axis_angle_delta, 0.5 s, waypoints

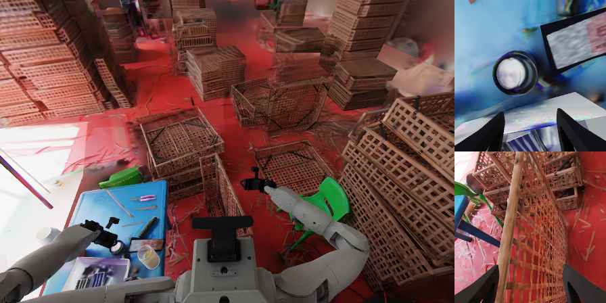R 631 -135 427, 61 55 -57, 35 -84 -42, 59. L 315 597 375, 12 -4 -99, -35 -94 -1, 48. Camera -121 -9 1486, 69 -2 -72, -3 -100 -1

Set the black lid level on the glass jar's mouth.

right position: 0.0 0.0 -0.1; rotation: 0.57 0.82 -0.04 0.6; gripper: 6.0
left position: 1.0 2.3 -5.2; rotation: -0.04 0.01 1.00 12.8; gripper: 8.6
